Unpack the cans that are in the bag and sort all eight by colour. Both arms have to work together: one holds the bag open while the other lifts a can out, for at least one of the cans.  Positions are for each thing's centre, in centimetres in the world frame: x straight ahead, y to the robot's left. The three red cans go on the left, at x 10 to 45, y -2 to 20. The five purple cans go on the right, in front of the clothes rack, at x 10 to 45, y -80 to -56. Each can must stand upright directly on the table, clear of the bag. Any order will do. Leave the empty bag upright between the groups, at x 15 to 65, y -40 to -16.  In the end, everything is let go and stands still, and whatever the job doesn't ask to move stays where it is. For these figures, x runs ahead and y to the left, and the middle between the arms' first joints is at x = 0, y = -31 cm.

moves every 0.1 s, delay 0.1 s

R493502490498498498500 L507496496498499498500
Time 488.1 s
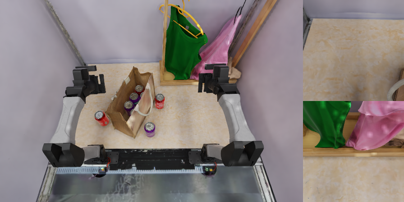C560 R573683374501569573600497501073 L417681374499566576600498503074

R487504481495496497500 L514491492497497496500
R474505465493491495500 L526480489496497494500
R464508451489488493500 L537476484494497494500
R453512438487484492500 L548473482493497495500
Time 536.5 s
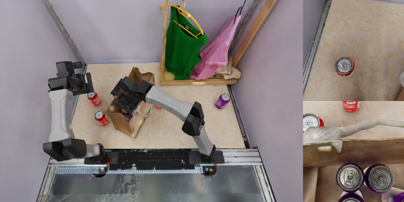C560 R466694352451584524543499590073 L405673363491579560598497518074

R502503499
R502501498
R502500498
R502500498
R502500498
R502500499
R502500499
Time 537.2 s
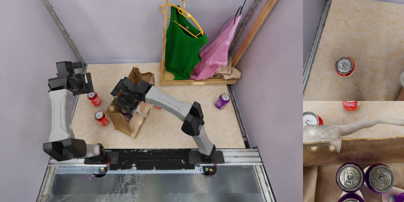C560 R466696352452585523543499590073 L405673363491579560598497518074

hold
hold
R501498499
R501498499
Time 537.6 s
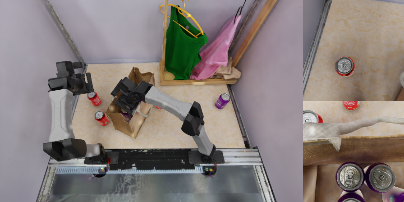C560 R466696352453585523543499590073 L405673363491579560598497518074

R500498499
R505502497500500499500
R510507494499499498500
R514512492
R512508492501499500500
R506500496503499503500
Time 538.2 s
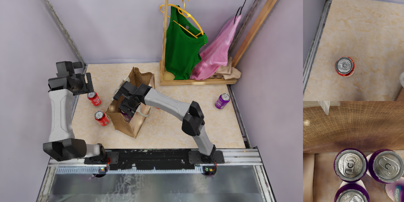C560 R471705348461590518543500590073 L405673363491579560598497518074

R501497500503499505500
R498494502503500505500
R497493502503500504500
R496490502503500504500
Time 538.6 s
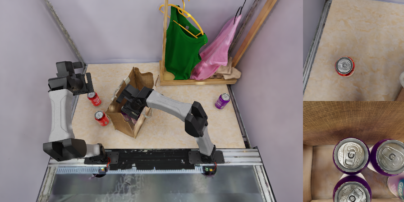C560 R474708347461590518542500591073 L405673363491579560598497518074

R496490502503500505500
R496490502502500504500
R497489502502500504500
R495495502502500504500
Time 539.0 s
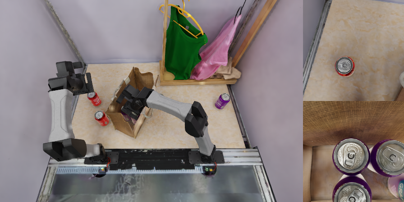C560 R474708347461590518542500591073 L405673363491579560598497518074

R493502503503500504500
R494509503502500504500
R494515503
R496518502
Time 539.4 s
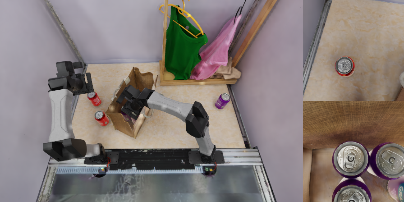C560 R473709348458588520542499591073 L405673363491579560598497518074

R496518501
R497518501
R497518500499501499500
R497514500
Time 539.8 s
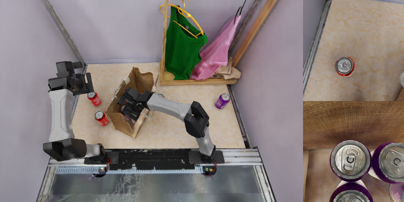C560 R472713348457588521541499591073 L405673363491579560598497518074

R498511500
R499511501
R499511500
R498511500
R498511500
R499511500
R499511500
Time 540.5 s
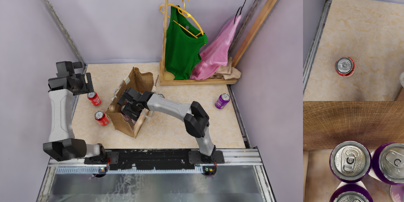C560 R472713348456587521542499591073 L405673363491579560598497518074

R500510500
R501509499
R501505499
R501501499
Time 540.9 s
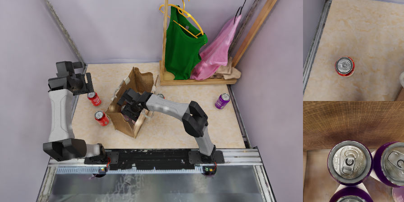C560 R471716349457588520542500591073 L405673363491579560598497518074

hold
hold
R501500500500500500473
R501500500500500500473
R502500500500500500483
